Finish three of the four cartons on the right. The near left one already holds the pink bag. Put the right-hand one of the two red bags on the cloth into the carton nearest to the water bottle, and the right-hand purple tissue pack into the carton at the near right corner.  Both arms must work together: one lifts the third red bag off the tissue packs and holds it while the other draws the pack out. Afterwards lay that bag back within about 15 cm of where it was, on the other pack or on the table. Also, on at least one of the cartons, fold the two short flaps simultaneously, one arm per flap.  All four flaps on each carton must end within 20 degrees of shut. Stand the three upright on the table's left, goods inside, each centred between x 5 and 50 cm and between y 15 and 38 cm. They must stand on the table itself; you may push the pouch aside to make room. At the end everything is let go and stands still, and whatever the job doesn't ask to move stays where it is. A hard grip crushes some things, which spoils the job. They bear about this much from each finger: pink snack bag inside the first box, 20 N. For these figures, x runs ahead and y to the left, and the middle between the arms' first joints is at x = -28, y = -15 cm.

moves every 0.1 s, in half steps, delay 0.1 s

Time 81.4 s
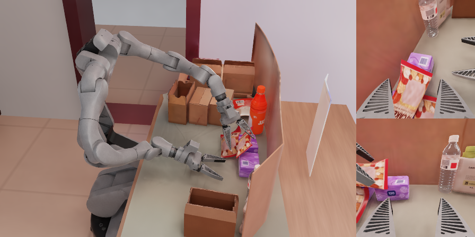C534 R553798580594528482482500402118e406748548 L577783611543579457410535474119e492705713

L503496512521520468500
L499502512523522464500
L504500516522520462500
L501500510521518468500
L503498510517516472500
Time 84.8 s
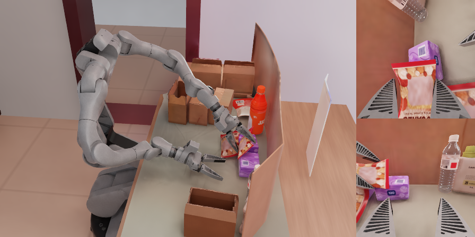C534 R553798580594528482482500402118e404750550 L584789612563567461432572513096e492705715

L500500500500500500495
L500474500500500500507
L500450500
R514502519498498500500 L507434505
R526506538498496500500e508528537 L511434511
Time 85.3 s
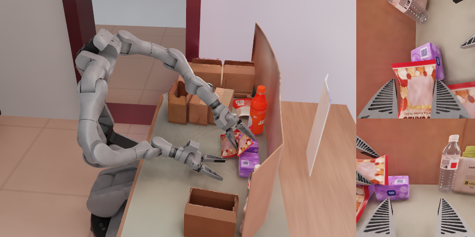C534 R553798580594528482482499402118e404750551 L584783612563567461432572514096e493702716

R533504549500494500500e511532547 L521440528500494500500
R529512549502494502500 L530446541500490500500
R529512549 L537456551500488500500
R535504549500496500500 L537464553500486500500
R531504547500494500500 L523480534500492500500
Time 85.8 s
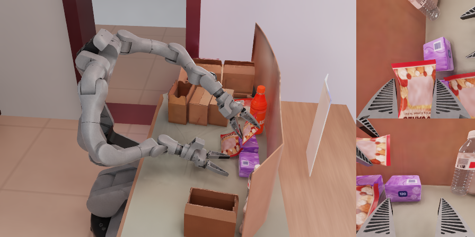C534 R561800591595528486486499401118e408756560 L590771621565568466431572509096e493696719

R526500540e512518539 L509492513
R519500530e504518536
R508506523
R503504512
R502500504
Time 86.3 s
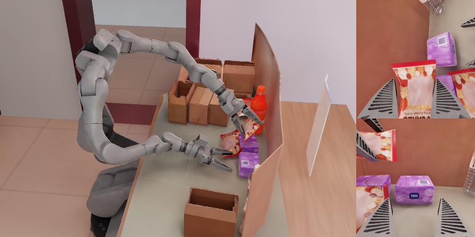C534 R566801598595528488488499401118e411759567 L592769624566568467431572508096e493695720

R502498502
R502496504
R502496504
R502496504
R502498502
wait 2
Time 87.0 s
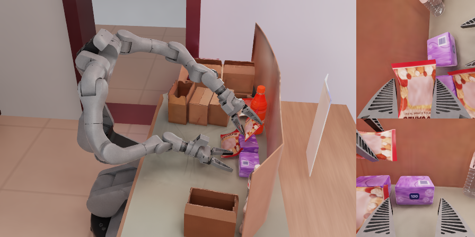C534 R566801598595528488488499401118e412760568 L592769624566568467431572508096e493694720

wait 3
R518502502502496500500
R538506502
R538506496
R532506497
R528508499
R528508499
